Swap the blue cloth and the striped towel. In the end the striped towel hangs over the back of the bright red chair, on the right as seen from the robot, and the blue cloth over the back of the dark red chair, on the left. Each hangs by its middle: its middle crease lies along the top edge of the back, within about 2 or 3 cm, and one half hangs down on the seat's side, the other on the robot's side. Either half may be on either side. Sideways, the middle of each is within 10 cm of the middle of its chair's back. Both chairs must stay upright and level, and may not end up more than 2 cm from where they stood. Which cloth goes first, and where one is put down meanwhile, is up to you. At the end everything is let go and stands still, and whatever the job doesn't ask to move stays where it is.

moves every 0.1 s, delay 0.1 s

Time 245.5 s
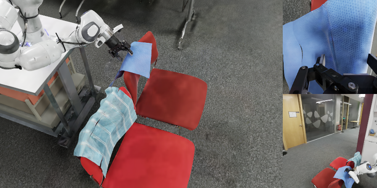C553 R484746497563575479573434484088e357672433

hold
R500501499
R500503499
R501503498
R503503498
R504502497500500500495
R506502497500500500495
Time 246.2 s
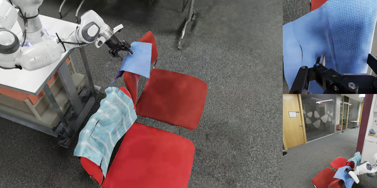C553 R485746498563575479573434484088e357672433

R506501497500500500493
R506503497
R507502497500500500494
R506502497
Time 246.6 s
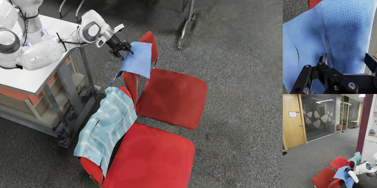C553 R486745497563575479573434484080e358671433

R507501497500500500495e507497500
R507502497e507496500
R505501497
R503502497
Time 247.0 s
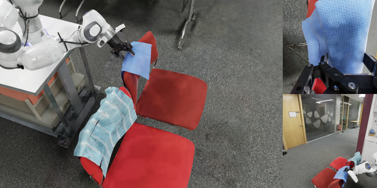C553 R488745497563575479573434484075e360671433

R502501497
R501501498
R500500498
R500500498
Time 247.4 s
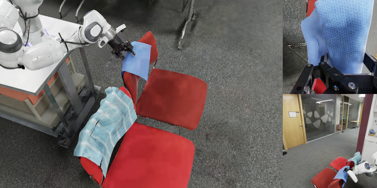C553 R489745497563575479573434484075e360671433

hold
hold
hold
hold
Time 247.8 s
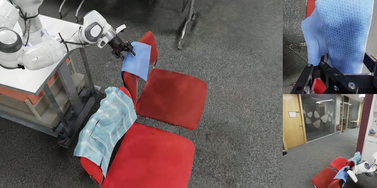C553 R489745496563575479573434484075e360671433

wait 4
R500500501
R501499500
R502499500
R503499499
R503499499500501500491
